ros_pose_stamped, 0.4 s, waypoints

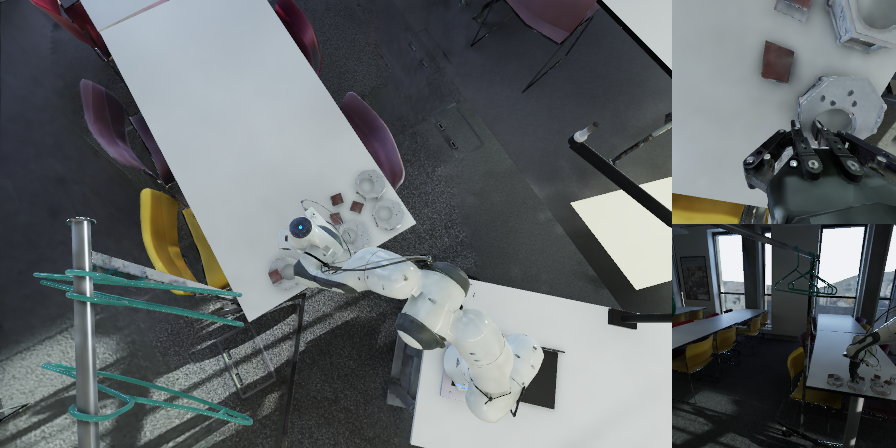R 633 -277 29, 1 0 -100, -83 56 0, 23. Camera 469 -36 1442, 6 -25 -97, -98 -22 0
pose: {position: {x: 0.6333, y: -0.2774, z: 0.0292}, orientation: {x: -0.471, y: 0.882, z: 0.000, w: 0.005}}
gripper: {position: 0.0232}

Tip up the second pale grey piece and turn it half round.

pose: {position: {x: 0.6165, y: -0.2993, z: 0.0423}, orientation: {x: -0.224, y: 0.975, z: 0.003, w: 0.002}}
gripper: {position: 0.0000}
